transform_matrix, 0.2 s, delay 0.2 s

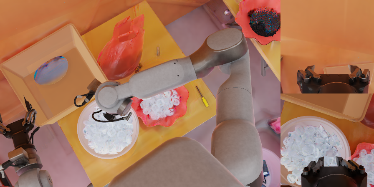R 344 -83 117, 1 0 -100, 29 -96 0, 31. L 539 187 287, 95 -19 -25, -19 -98 1, 88. Camera 96 -15 1394, 20 -14 -97, -57 -82 0
right matrix: 0.957 0.290 0.009 0.344 0.290 -0.957 0.000 -0.083 0.009 0.002 -1.000 0.117; gripper: 0.031
left matrix: 0.247 -0.188 0.950 0.539 -0.036 -0.982 -0.185 0.187 0.968 0.012 -0.250 0.287; gripper: 0.088

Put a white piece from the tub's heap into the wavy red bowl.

right matrix: 0.948 0.318 -0.001 0.344 0.318 -0.948 0.001 -0.085 0.000 -0.002 -1.000 0.097; gripper: 0.032
